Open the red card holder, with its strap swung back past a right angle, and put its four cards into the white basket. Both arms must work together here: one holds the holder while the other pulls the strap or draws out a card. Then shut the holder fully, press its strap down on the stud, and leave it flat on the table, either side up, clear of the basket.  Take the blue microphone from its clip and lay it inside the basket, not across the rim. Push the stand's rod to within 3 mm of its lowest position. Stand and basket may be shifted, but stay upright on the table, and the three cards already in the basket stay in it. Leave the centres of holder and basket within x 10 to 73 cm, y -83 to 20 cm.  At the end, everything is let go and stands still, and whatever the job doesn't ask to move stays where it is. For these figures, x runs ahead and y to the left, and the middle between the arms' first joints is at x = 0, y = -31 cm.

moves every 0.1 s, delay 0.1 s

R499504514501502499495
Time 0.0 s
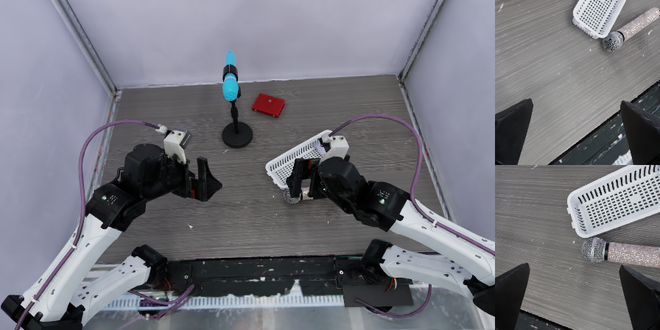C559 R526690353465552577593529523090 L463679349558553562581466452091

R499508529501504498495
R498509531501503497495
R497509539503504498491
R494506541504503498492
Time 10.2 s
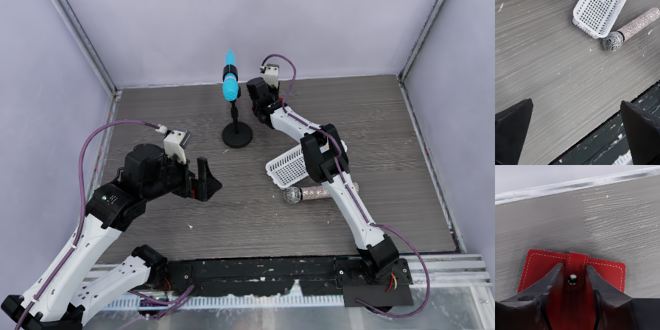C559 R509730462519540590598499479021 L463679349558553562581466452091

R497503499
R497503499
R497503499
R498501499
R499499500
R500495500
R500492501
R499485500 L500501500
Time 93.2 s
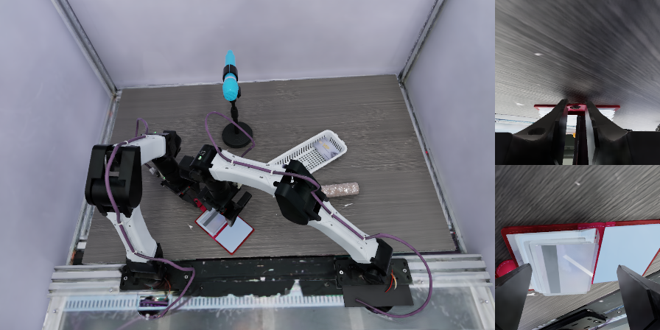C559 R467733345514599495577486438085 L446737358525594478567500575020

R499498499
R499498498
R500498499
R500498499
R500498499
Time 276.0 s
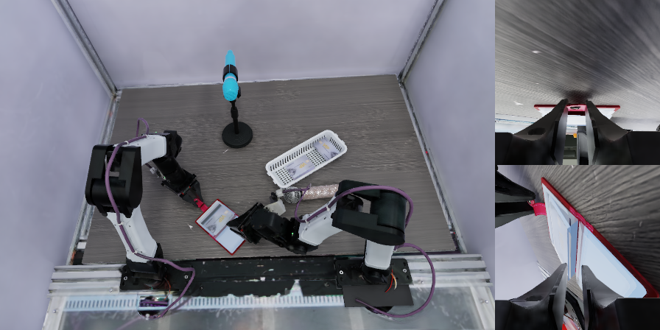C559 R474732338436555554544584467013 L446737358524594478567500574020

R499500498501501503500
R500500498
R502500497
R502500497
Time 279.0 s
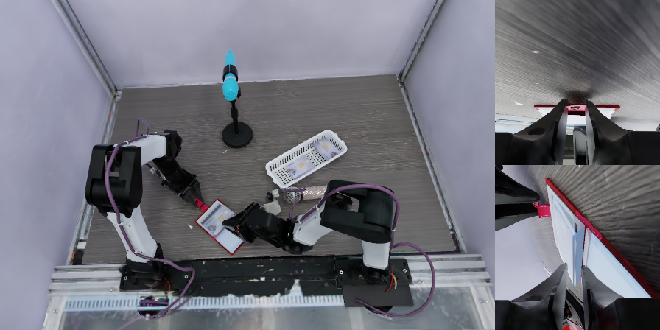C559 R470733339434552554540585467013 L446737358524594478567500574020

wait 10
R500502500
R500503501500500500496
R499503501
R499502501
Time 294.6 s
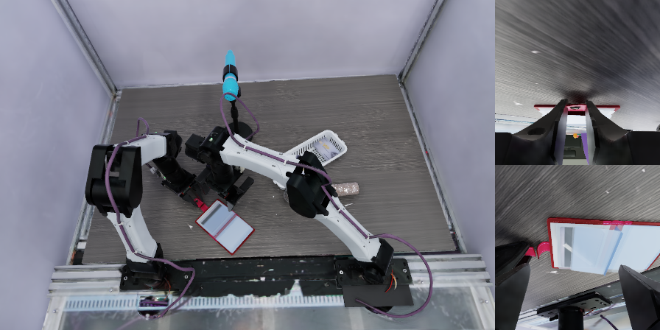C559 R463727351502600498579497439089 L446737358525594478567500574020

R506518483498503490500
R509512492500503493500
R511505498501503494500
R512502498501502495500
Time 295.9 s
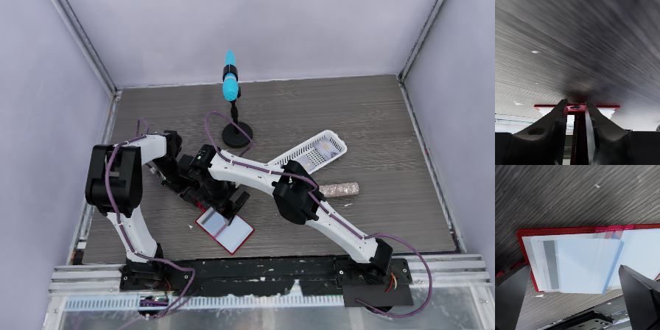C559 R465735347513599496577488437089 L446737358525594478567500574020

R498492499
R497493500
R497494500
R497495500
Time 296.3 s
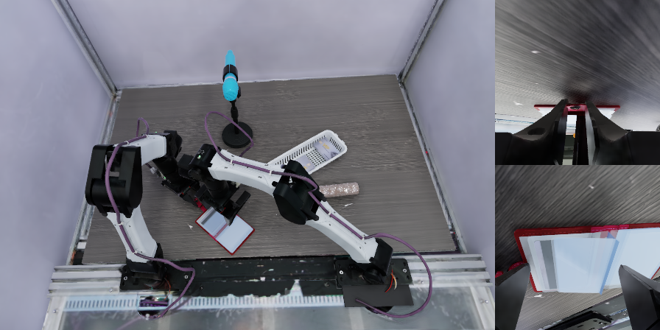C559 R465734347513599496577488437089 L446737358525594478567500574020

R497497500
hold
hold
hold
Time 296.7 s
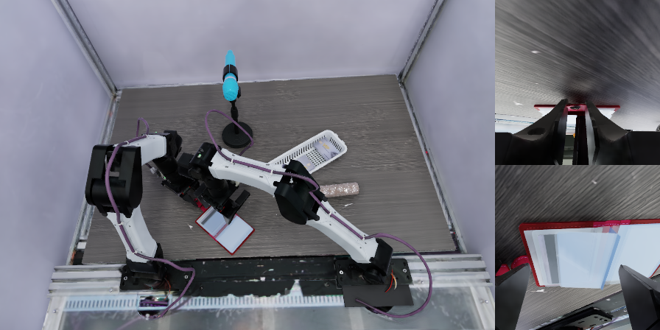C559 R464732347512599497577489437089 L446737358525594478567500574020

hold
R500504498
R500506498
R500508497
R501509497
R502508497
R502506497
R504505496
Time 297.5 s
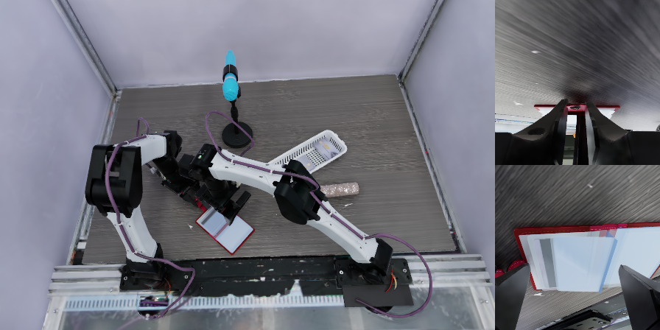C559 R466734346513599496577488437089 L446737358525594478567500574020

R504504495
R505504494
R505503493
R503504494
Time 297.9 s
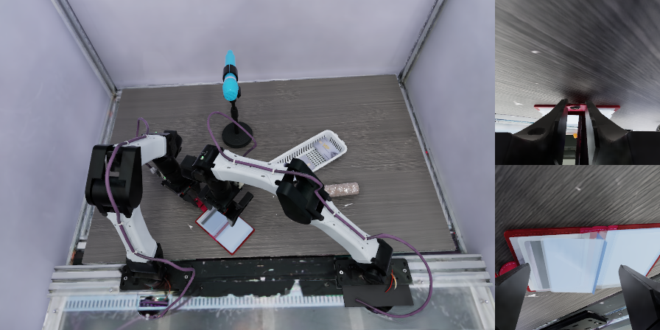C559 R468733345513599496577488437089 L446737358525594478567500574020

R503504494
R503505493
R503507494
R501506495
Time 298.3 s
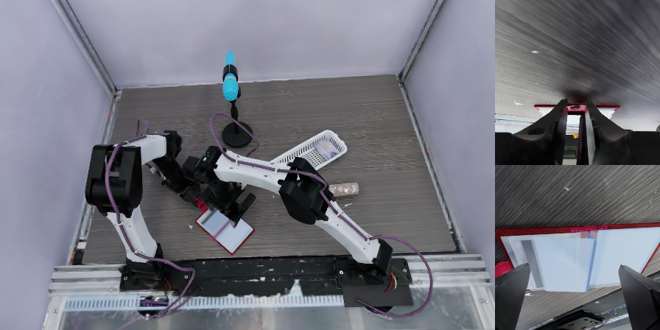C559 R469733344513599496577488437089 L446737358525594478567500574020

R499506497
R499506497
R500506497
R500506497
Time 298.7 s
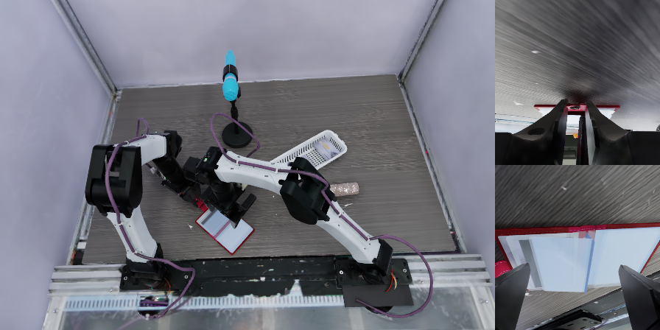C559 R469733344512599497577489437089 L446737358525594478567500574020

R500505497
R500504497
R499502498
hold
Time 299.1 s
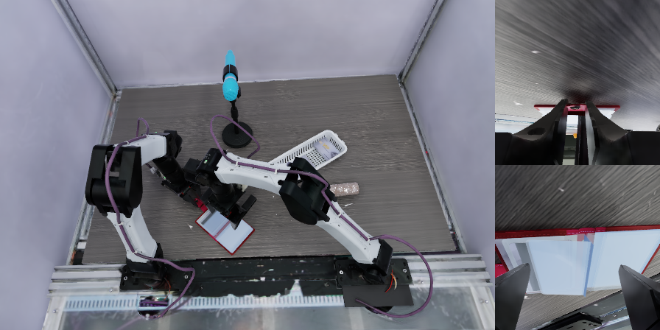C559 R469734343512599497577489437089 L446737358525594478567500574020

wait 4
R499498501
R498496503
R494496506
R490497509
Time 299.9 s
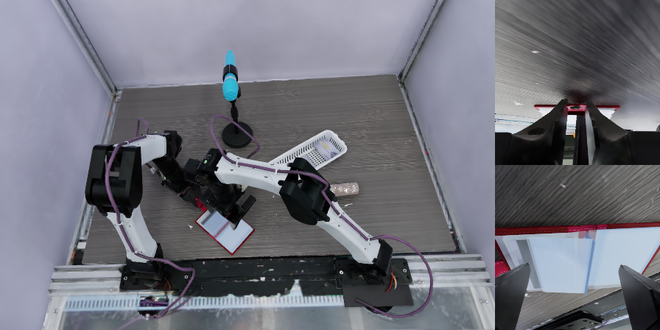C559 R467732344510599497577491437089 L446737358525594478567500574020

R493503508
R498512506497499496500
R502518503496499494500
R502516503497499494500
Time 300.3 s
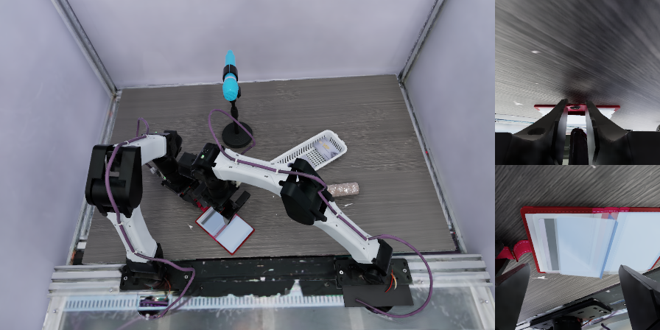C559 R463730346507600498577494437089 L446737358525594478567500574020

R503515502498499495500
R505515501498499495500
R507517500498499495500
R507519500498499495500
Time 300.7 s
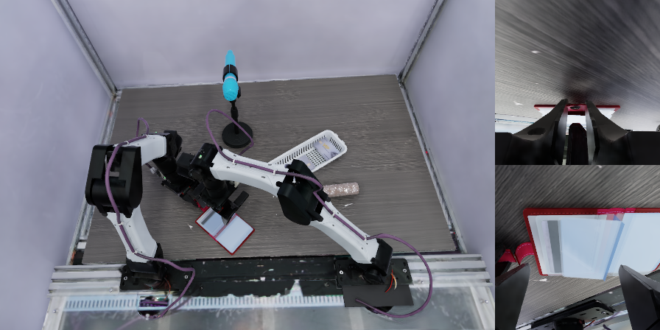C559 R463730346507600498577493437089 L446737358525594478567500574020

R507519500498499495500
R507519500498499495500
R506517500498499496500
R506517500498499496500
R506516500498499496500
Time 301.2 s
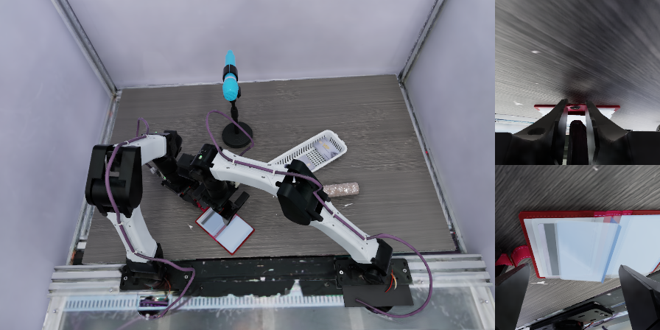C559 R464731345509600497577492437089 L446737358525594478567500574020

R504514501499499496500
R503513501499499497500
R503512502499499497500
R502506502
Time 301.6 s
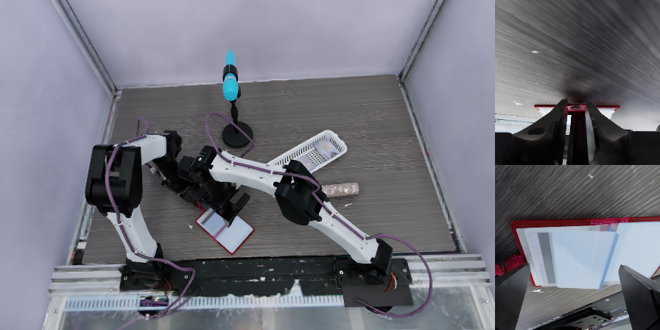C559 R464735345512599496577488437089 L446737358524594478567500574020

R501500502
R500500502
R500500503
R500500502
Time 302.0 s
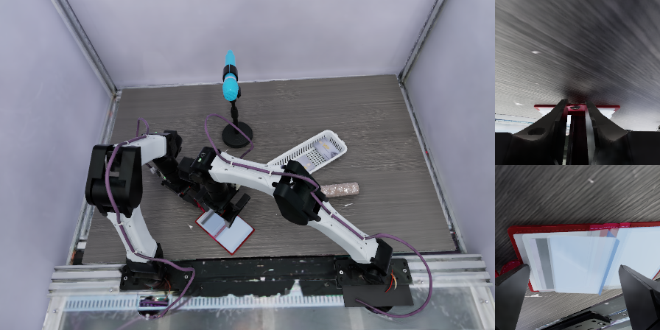C559 R464735345511599496578489438089 L446737358524594478567500574020

R500500502
R500500502
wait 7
R502500500
R503499499
R506499497
R509499495
R511499493
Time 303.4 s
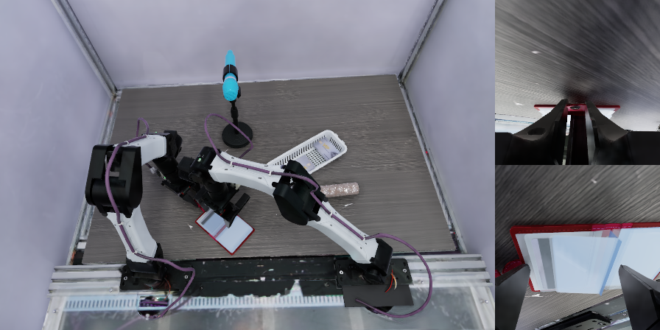C559 R464735345510599496578490438089 L446737358524594478567500574020

R512498492
R511498492
R513498491
R513497490
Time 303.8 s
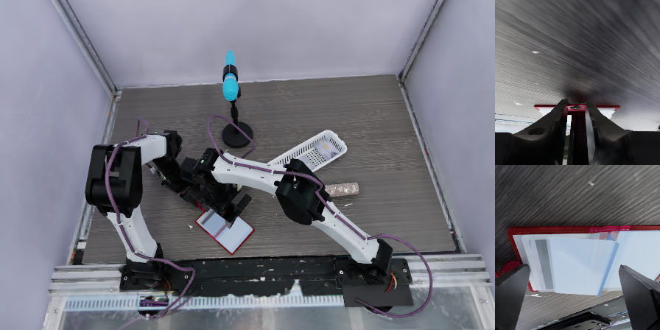C559 R465735345509600497578492438089 L446737358524594478567500574020

R513497490
R511497492
R510497492499500497500
R510497492499500497500
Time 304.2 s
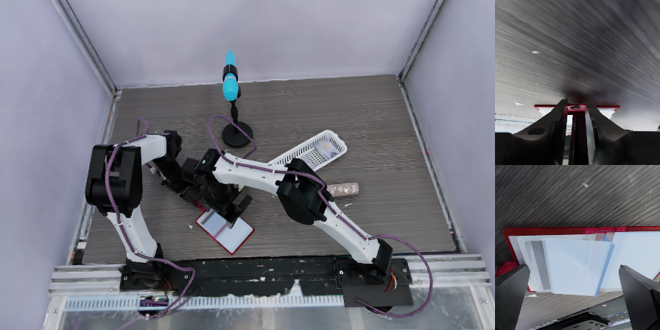C559 R465735345508600497578492438089 L446737358524594478567500574020

R510497492499500497500
R510497492499500497500
R510498492498500497500
R510498492498500497500
R510498492498499496500
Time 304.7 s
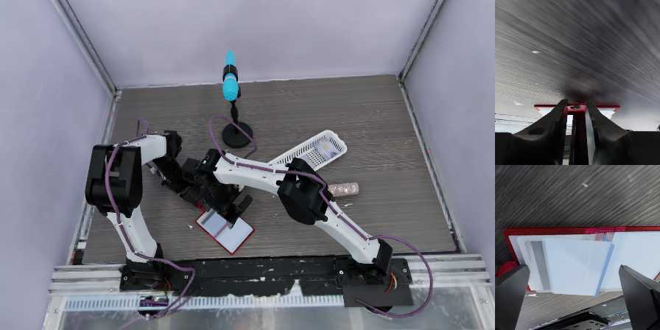C559 R466735345508600498578493437089 L446737358524594478567500574020

R510498493498499496500
R509498493498499496500
R509498493498499496500
R509498493498499496500
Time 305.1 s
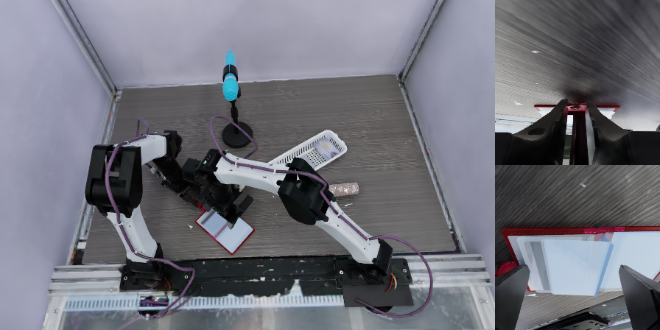C559 R466735344509600497577492437089 L446737358525594478567500574020

R506498496
R503498498
hold
R498499500
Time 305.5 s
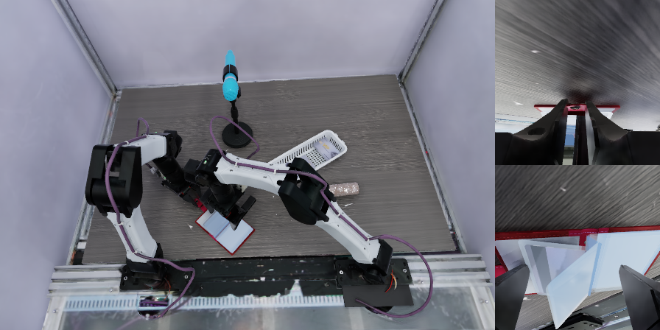C559 R469735343512599496577488437089 L446737358525594478567500574020

R497500501
R496500502
R496500502
R496500502
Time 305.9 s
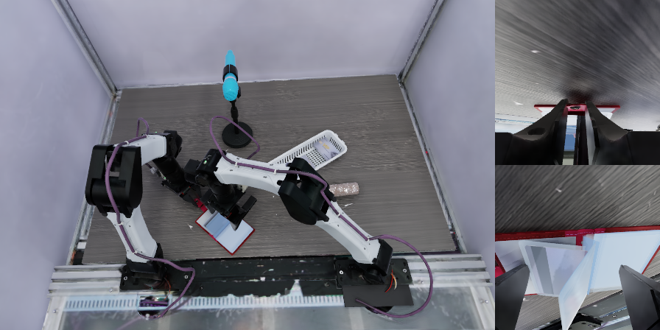C559 R469735343513599496577487437089 L446737358525594478567500574020

R495500501
R495500501
R494498503
R492496505
R492490505
R492485504
R497484500501501502500
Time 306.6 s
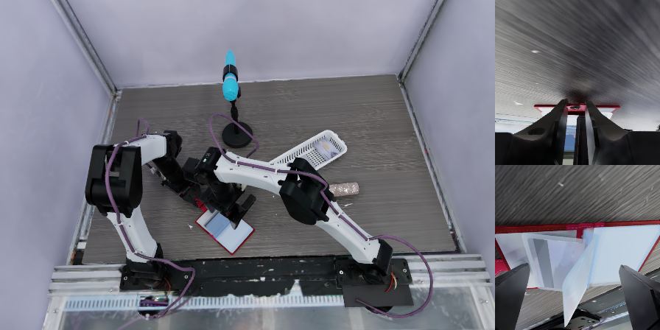C559 R469731343512599496577488438089 L446737358525594478567500574020

R502484496501501503500
R508485491502501503500
R512481488503501505500
R510477487504501508500
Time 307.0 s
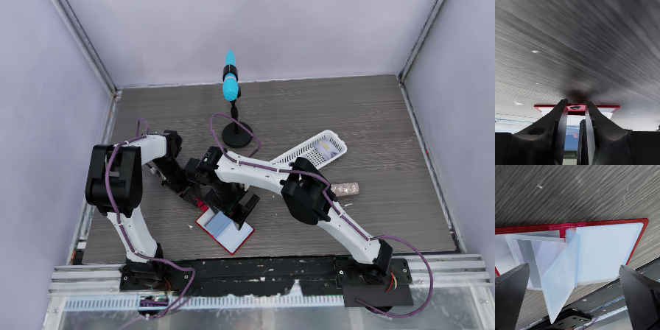C559 R475731340518598493577481439089 L446737358525594478567500574020

R506478487505501510500
R506485486504502509500
R508493485503502508500
R509499484502503506500
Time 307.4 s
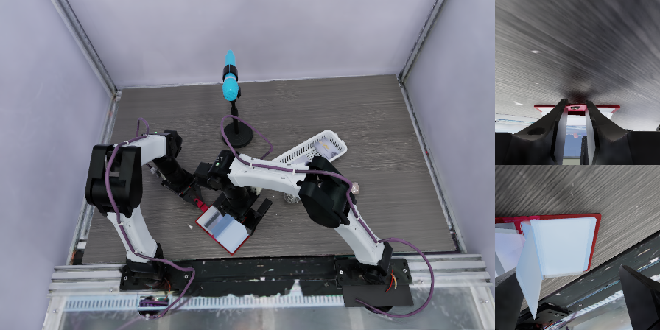C559 R483726334518598494578482440089 L446737358525594478567500574020

R509500483502503506500
R505501485502503507500
R502502487503504508500
R493498494503504509500
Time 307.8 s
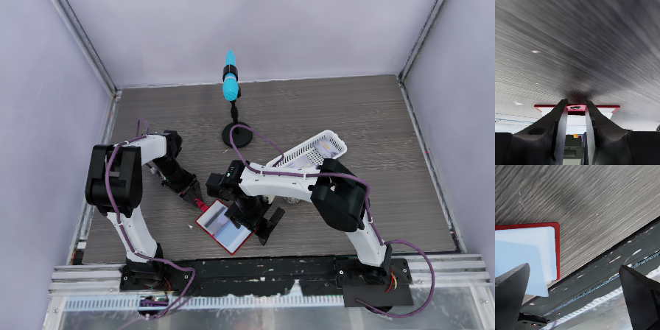C559 R492728327521598493578479441089 L446737358525594478567500574020

R486494500503504509500
R477488507505503513490
R475485510507503516490
R472484514512503523481
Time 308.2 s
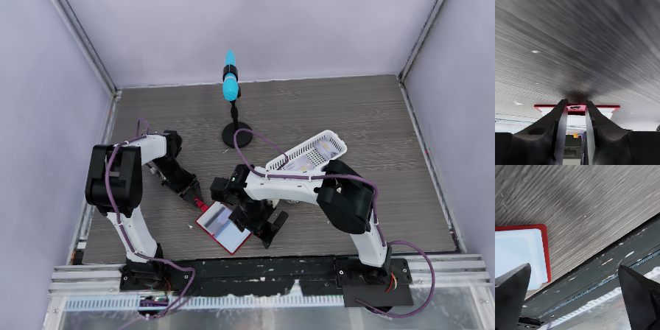C559 R492728327518598495578483440080 L446737358525594478567500574020

R472485516516503528488
R471488518519503531479
R466490521522502534487
R460491522523502536479
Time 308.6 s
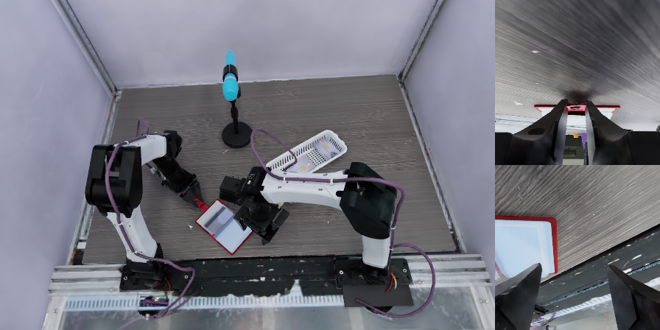C559 R492726328500600506579504439057 L446737358525594478567500574020

R458490523523502537487
R456488522523502537483
R454486521523502537491
R454483520523502536486
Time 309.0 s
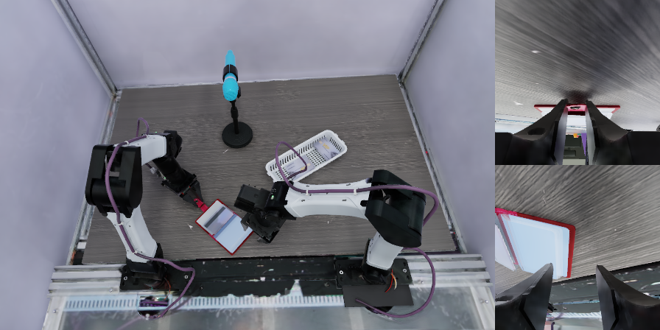C559 R490729330478595523576531443037 L446737358525594478567500574020

R454481519522502536492
R455478519522503536487
R456475518521503536493
R457473517520502535489
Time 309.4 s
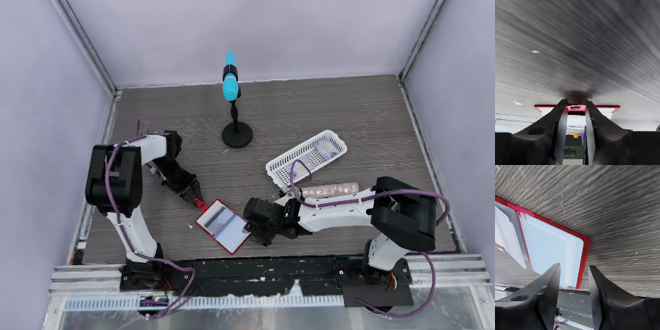C559 R487734331461584537569553451022 L446737358525594478567500574020

R458471517520502534494
R459472517519501533491
R461476516518501531495
R464482516515501527495
